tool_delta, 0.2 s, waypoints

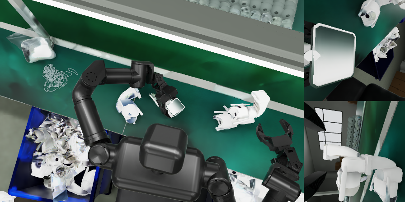R 527 1152 198, -16 32 93, -98 4 -18, 94. L 112 1347 267, 42 64 -64, -77 -11 -62, 56. Camera 1422, 0 97 24, 100 0 0

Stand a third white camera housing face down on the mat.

R501500501501499501500 L491498508501500499459
